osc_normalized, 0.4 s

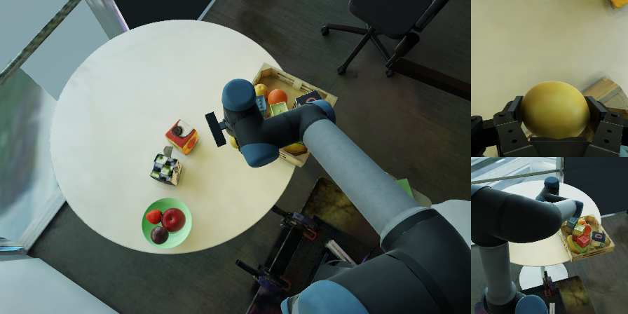R 499 -216 124, -1 0 -100, 80 -60 -1, 58. Camera 351 57 983, 14 -24 -96, -86 -51 1

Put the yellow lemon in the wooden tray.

[0.001, 0.000, 0.095, 0.000, 0.000, 0.000, 0.58]
